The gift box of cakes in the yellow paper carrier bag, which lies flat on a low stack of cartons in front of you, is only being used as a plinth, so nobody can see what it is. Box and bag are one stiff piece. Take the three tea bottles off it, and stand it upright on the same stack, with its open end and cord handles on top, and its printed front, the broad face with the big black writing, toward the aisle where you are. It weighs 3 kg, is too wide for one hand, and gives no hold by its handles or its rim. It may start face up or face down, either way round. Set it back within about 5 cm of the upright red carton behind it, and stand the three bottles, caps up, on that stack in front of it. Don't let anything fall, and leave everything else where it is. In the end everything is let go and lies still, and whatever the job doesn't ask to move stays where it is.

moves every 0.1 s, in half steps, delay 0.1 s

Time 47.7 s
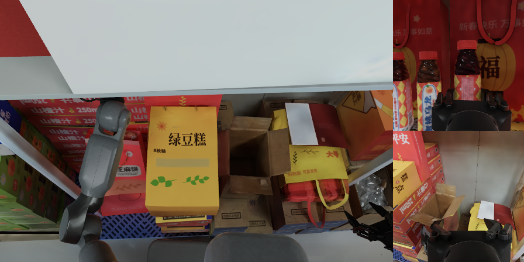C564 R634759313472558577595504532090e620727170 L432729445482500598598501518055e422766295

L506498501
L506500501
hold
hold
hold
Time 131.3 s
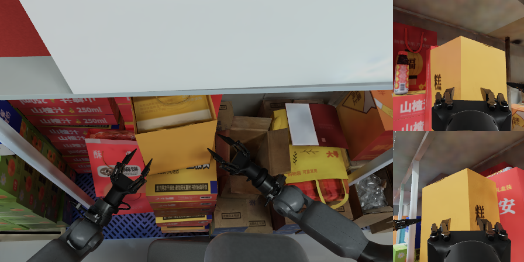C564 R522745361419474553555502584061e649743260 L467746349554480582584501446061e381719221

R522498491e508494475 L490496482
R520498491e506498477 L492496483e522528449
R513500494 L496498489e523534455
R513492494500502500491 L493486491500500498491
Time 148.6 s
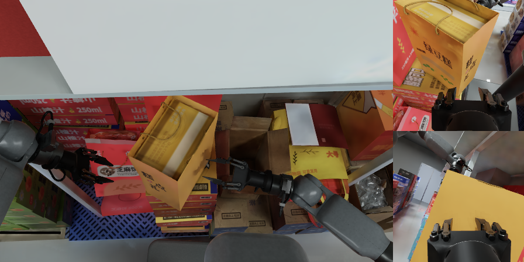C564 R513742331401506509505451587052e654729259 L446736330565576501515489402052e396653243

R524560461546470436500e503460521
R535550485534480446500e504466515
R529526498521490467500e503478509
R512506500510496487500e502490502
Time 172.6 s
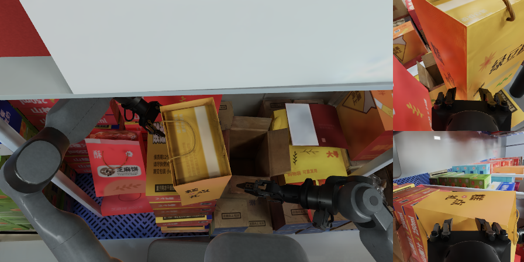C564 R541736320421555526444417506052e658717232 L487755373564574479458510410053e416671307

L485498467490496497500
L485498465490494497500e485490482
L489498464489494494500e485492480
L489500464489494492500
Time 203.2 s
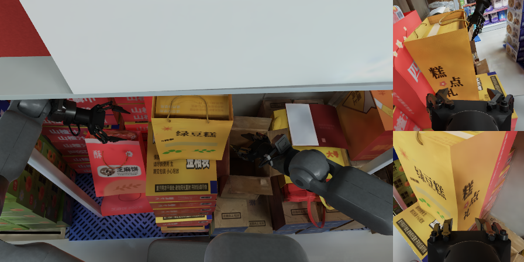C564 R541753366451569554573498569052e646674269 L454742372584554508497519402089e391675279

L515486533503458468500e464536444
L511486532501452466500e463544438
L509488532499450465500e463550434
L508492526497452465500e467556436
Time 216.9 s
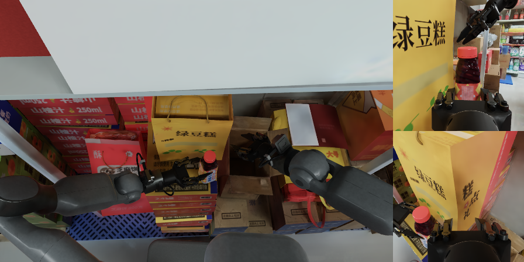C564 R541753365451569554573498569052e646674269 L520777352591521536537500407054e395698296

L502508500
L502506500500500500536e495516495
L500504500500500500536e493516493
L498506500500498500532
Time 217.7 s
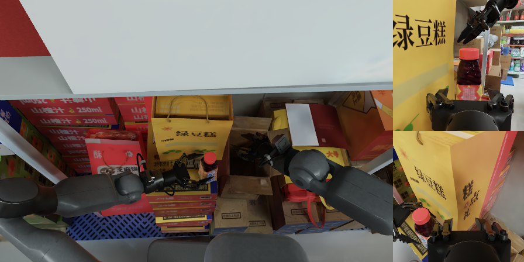C564 R541753365451569554573498569052e646674269 L521777352591520537538500407089e394700295

L498506498
L500504500
hold
hold
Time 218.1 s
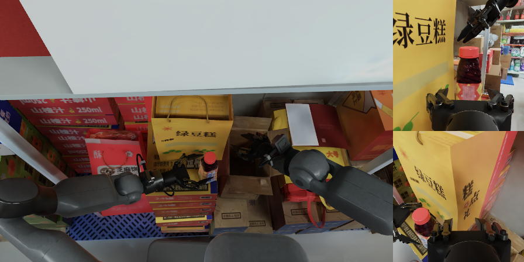C564 R541753365451569554573498569052e646674269 L521778352591521537538500407089e393700294

hold
L477496494e483498477
L429486477e451494422
L400476463e431498377
L422476466e448504391
L468482481e477502448
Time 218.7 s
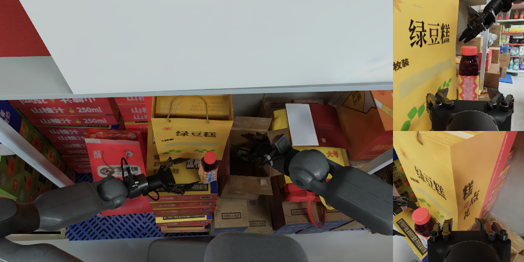C564 R541753365451569554573498569052e646674269 L505776346590522537538499407089e385700280

L497490495
L502494500
L502496500
L502496500
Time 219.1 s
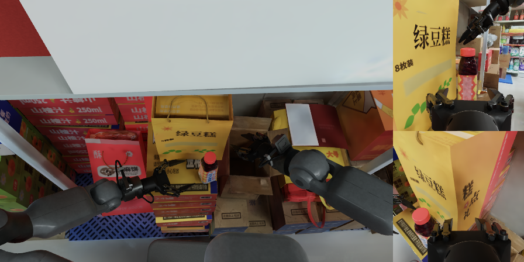C564 R541753365451569554573498569052e646674269 L505775345590521537538500407089e383700275

L502496500
L500496500
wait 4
L493500507498494500500e497504491
L474504524494476501500e487512468
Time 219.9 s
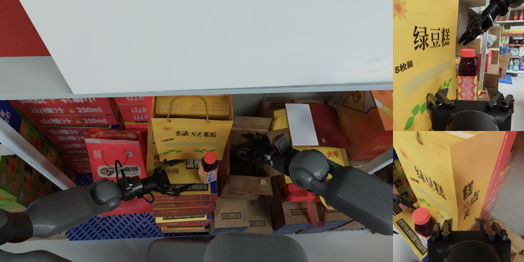C564 R541753365451569554573498569052e646674269 L505775346590521537538500408089e383701274

L445508542487456504500e477524436
L423512541481444505500e473532409
L406514532479438507500e477538395
L399516511478440509500e484540390
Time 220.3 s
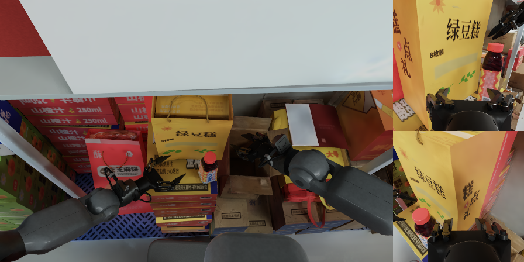C564 R541753365451569554573498569052e646674269 L491778354572530562567493426089e379705261

L406516494480448511500e491538396
L424514483484460510500e498530419
L456506483491476507500e502520448
L485500492496492501500e501510478
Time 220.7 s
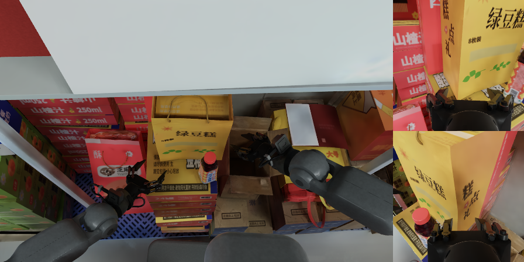C564 R541753365451569554573498569052e646674269 L473782353545544578588492453089e377712243

hold
hold
L496504499
L496504499
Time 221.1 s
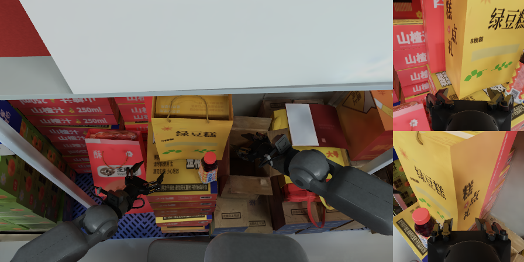C564 R541753365451569554573498569052e646674269 L472781352544544578589491455089e377713241

L498504500
hold
hold
hold
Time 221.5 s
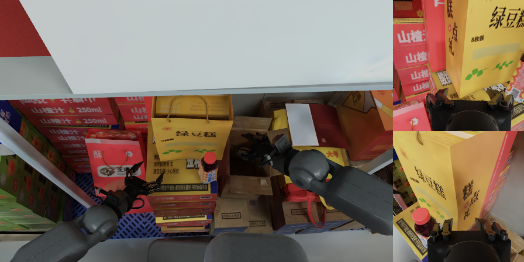C564 R541753365451569554573498569052e646674269 L472782352544545578589491455089e377712242

hold
L487500516502496502500e501496510
L455500556503486507500e499486536
L413494610506472511500e502474571
L375476657510458518500e507460602
L350448690515448520500e518448626
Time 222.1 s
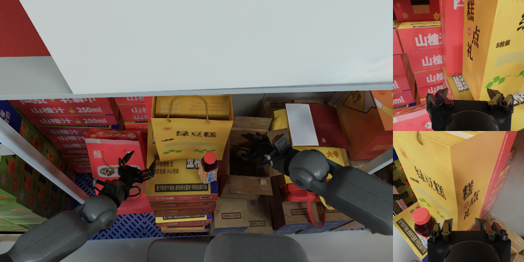C564 R541753365451569554573498569052e646674269 L457781371525545586596498473089e379707255

L344404707521442519500e532434636
L350370702524436516500e548430639
L374338683527436510500e565426635
L407328652526438504500e575426622
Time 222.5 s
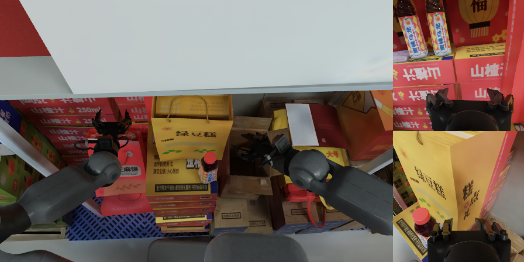C564 R541753365451569554573498569052e646674269 L428759410480533592598509518089e388695281

L436334614524444500500e580432603
L466356578521452495500e577442582
L483392548515464494500e562456558
L496432526511480496500e538474532
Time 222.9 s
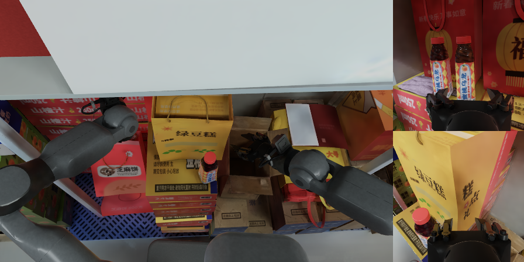C564 R541753365451569554573498569052e646674269 L420732427450522584586502551089e400684298

L495470509504492499500e515490510
L496492501
L498496500
L500494500
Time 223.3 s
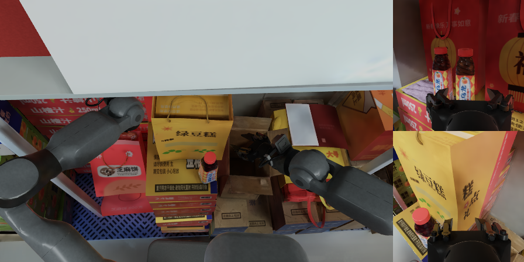C564 R541753365451569554573498569052e646674269 L419729428447521582584501554089e404682301

L500494500
L500494500
hold
hold
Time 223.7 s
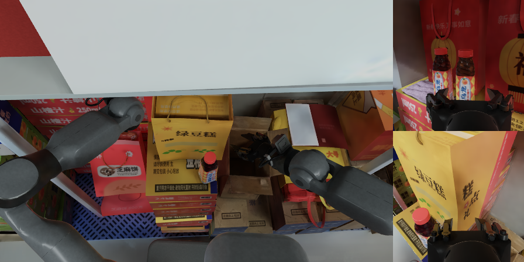C564 R541753365451569554573498569052e646674269 L419728428447521582584501554089e404682302

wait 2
L487506520e505506507
L459516561e515516522
L430528589e521528534
L431526573e518526529
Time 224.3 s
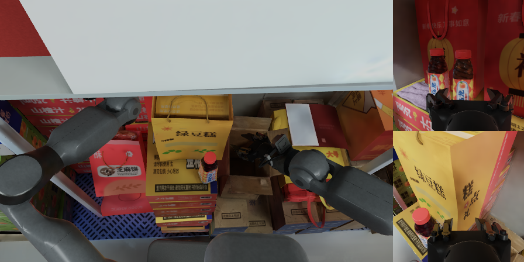C564 R541753365451569554573498569052e646674269 L415729436449521583585500553089e405683303

L459514532e510514514
L489506508
L500504502
L500504500
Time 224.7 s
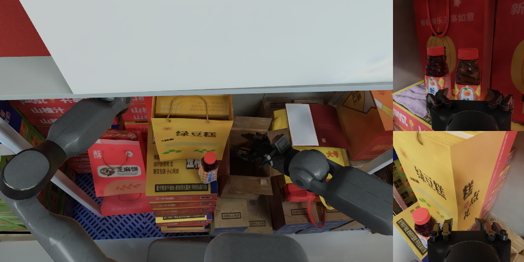C564 R541753365451569554573498569052e646674269 L408731443447521582584500554089e407685306

L500506500
L500506500
L500506500
hold
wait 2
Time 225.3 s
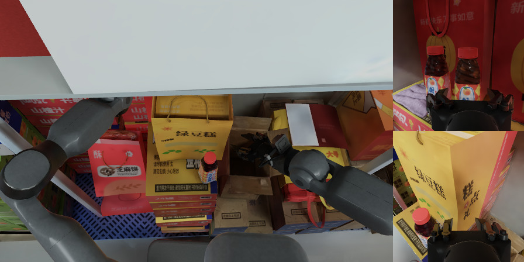C564 R541753365451569554573498569052e646674269 L409732443447521582584501554089e408685307

L500500500500500500460
L500500500500500500460
L500500500500500500460
L500500500500500500460
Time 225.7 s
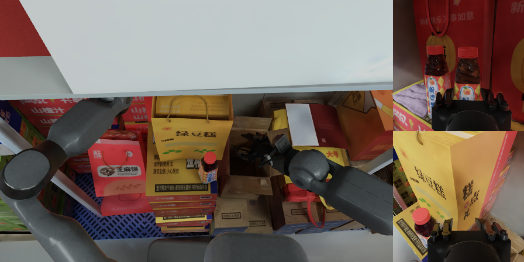C564 R541753365451569554573498569052e646674269 L409732443447521582584501554058e408685307

L498500500500500500460
L500500500500500500460
L500500500500500500460
L500490500
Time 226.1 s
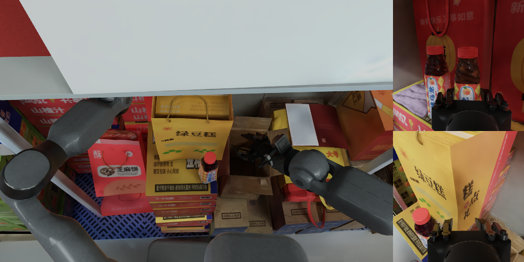C564 R541753365451569554573498569052e646674269 L409732443447521582584501554056e408685307

L500480500
L498468500
L498458500
L498448502
L500456502
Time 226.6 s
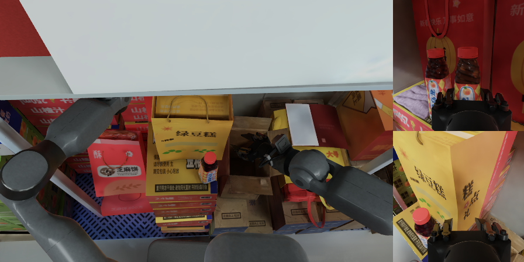C564 R541753365451569554573498569052e646674269 L408729442447522582584502554056e407684306

L502468502
L500478502
L500480502
L502480502
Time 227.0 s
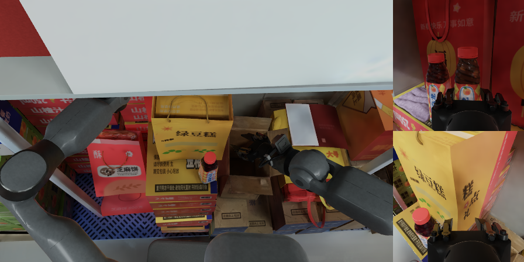C564 R541753365451569554573498569052e646674269 L408727442447522582584501554056e407683305

L500484502
L500490502
L500494500
L500496500
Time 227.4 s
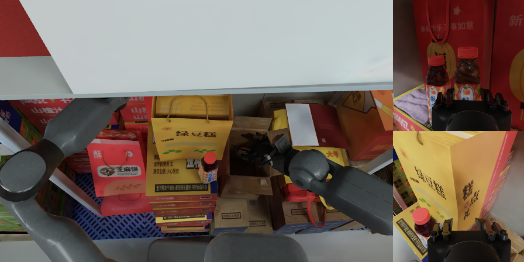C564 R541753365451569554573498569052e646674269 L409725443447521582584501554056e407683305

hold
hold
hold
L502496498500502502490e498498498
L511486496501510510490e494488489
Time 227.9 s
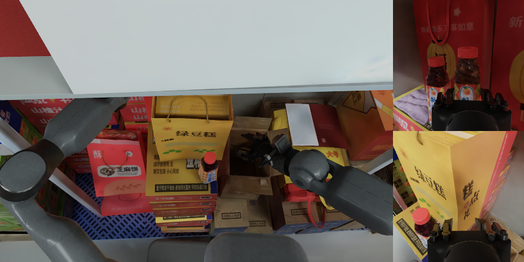C564 R541753365451569554573498569052e646674269 L409724443448521583584501553056e407681304

L522476489497520522490e487474476
L532478476491528531490e482462461
L540486462488534537490e475454448
L547506442484540540490e469452435
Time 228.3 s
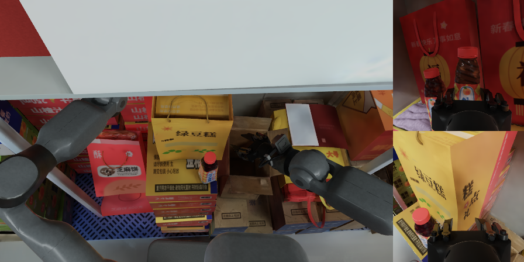C564 R541753365451569554573498569052e646674269 L414719439460514591591521537056e403676297

L551534419477544543490e467454422
L554564395469544542490e464458414
L557590373466544537490e465466410
L564610354463544533490e467476408
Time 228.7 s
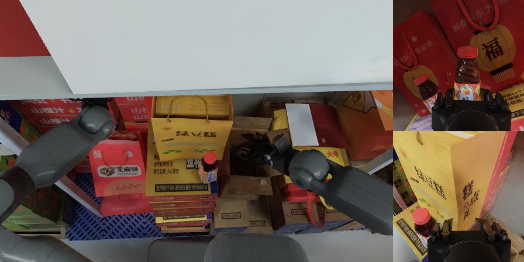C564 R541753365451569554573498569052e646674269 L423726423482521596587548506056e397669283

L569622338462542527490e467488410
L578624328463540521490e470496415
L585616327465538517490e473504421
L588604333468536511490e476510430
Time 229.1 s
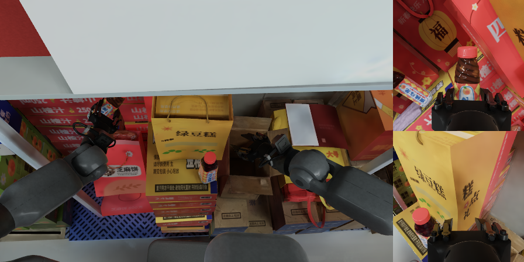C564 R541753365451569554573498569052e646674269 L439752387507546588570561463055e391667264

L584584347473532506490e481514440
L574564370477526505490e485514451
L557546401484520502490e489512466
L537526441490512501490e493508481
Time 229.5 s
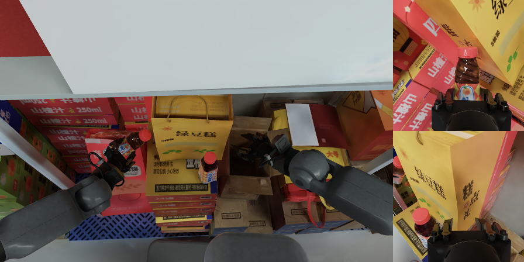C564 R541753365451569554573498569052e646674269 L452764364520559578559557443055e387669255

L514514474e497504493
L503504492
L499504496
L499504496
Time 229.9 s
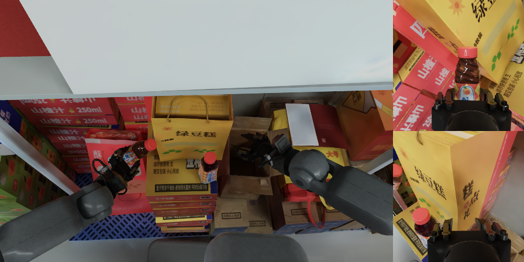C564 R541753365451569554573498569052e646674269 L456766359522561576557555439055e387669253

L501506496
L501504496
L500504498
hold
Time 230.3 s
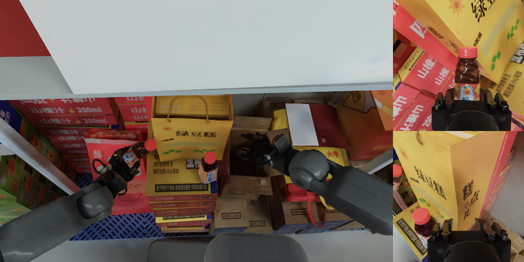C564 R541753365451569554573498569052e646674269 L456766359522561576557555439055e387669253

hold
hold
hold
L498502500500500498490e497506495
L496504501499498490490e490520486
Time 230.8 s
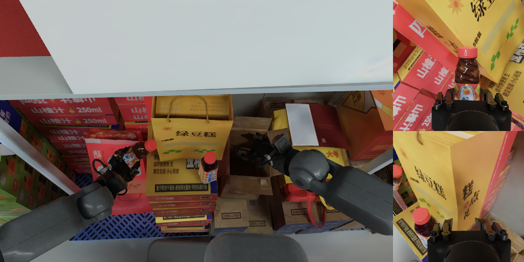C564 R541753365451569554573498569052e646674269 L456766359522562576557555439055e386670252

L497508504499496480490e480540475
L501512506500494470490e472560468
L512518504500496462490e471578467
L530522502498500457490e470594471
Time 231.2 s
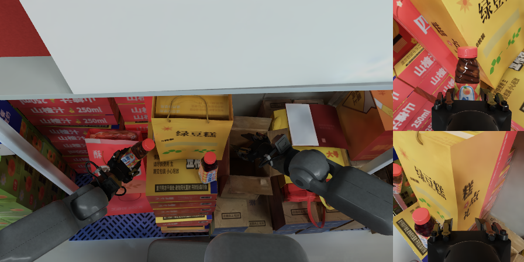C564 R541753365451569554573498569052e646674269 L457769359533556576568541440055e382682248

L552522502499506453490e474606482
L577520499501512452490e481612495
L598518494501518454490e488612510
L613510487501522456490e496606526
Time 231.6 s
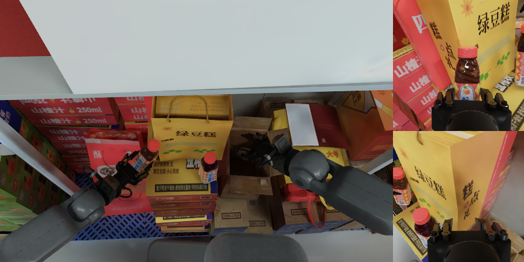C564 R541753365451569554573498569052e646674269 L472774358555542572573518434055e378702246

L620502482502526460490e503596535
L617496477505528466490e508582542
L605494475504524474490e510564542
L580492476503520480490e509544536
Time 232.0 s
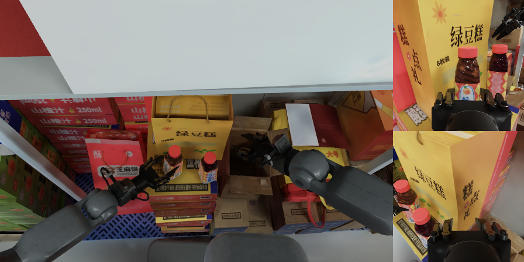C564 R541753365451569554573498569052e646674269 L492774355573527562564504423055e378718252

L553492482502514488490e507526523
L521496493501506496490e502510510
L509496497
L507496497
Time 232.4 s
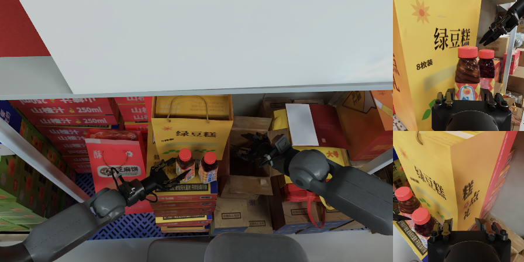C564 R541753365451569554573498569052e646674269 L500774353579522557559500419055e379723256

L507496495
L507496495
L507496495
L507496497
L505496497
L502496498
hold
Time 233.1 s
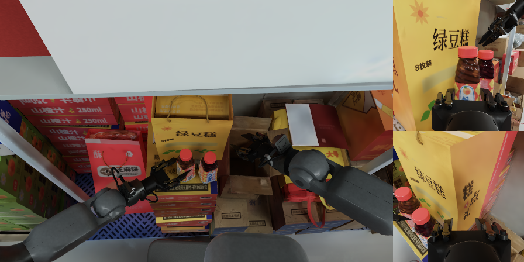C564 R541753365451569554573498569052e646674269 L501773352579521557558500419055e379723256

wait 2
L500504500
L500508500
L500512500
L498514500
L498514500
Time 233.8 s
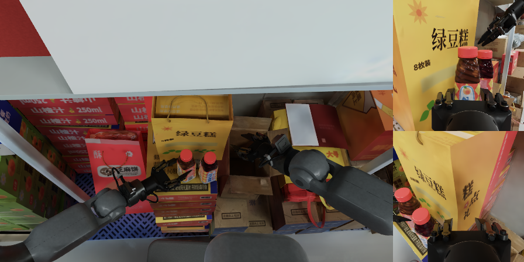C564 R541753365451569554573498569052e646674269 L501774352580521557558500418055e380723256

L498514502
L500510502
L498510502
L498512500
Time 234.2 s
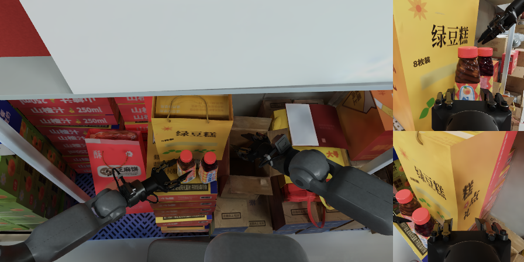C564 R541753365451569554573498569052e646674269 L501775352580521557558500418055e380724257

L498514500
L500514500
L498514502
L498514502
